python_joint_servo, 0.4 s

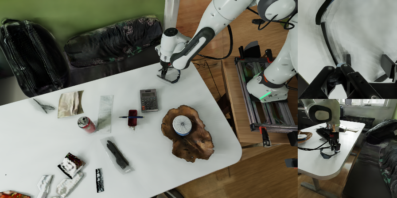R joints -8 36 -3 -119 8 157 -8, 560 -123 9, 0 0 -100, 19 98 0, 55. Camera 630 518 878, 3 -45 -89, -100 -6 0
arm.servo_j([-0.143, 0.629, -0.057, -2.079, 0.146, 2.736, -0.135])
arm.gripper.move(0.055)

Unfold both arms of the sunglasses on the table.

arm.servo_j([-0.130, 0.667, -0.063, -2.035, 0.155, 2.731, -0.100])
arm.gripper.move(0.089)
